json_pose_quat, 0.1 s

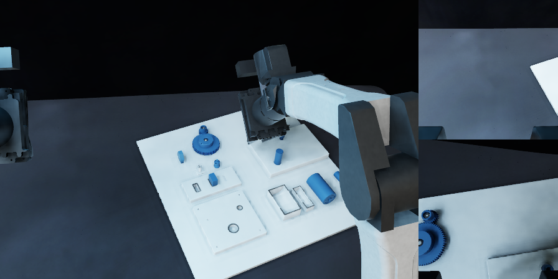R 492 -168 60, 59 12 -80, 16 -99 -3, 29. L 340 244 227, 74 -3 -67, -3 -100 1, 23. Camera -119 3 709, 69 -8 -72, -10 -99 1
{"right": {"position": [0.492, -0.168, 0.060], "rotation": [0.039, -0.946, -0.071, -0.313], "gripper": 0.029}, "left": {"position": [0.340, 0.244, 0.227], "rotation": [0.009, 0.915, -0.013, 0.404], "gripper": 0.023}}

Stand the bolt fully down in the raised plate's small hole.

{"right": {"position": [0.466, -0.137, 0.088], "rotation": [0.036, -0.938, -0.091, -0.333]}, "left": {"position": [0.341, 0.244, 0.227], "rotation": [0.008, 0.914, -0.013, 0.404]}}
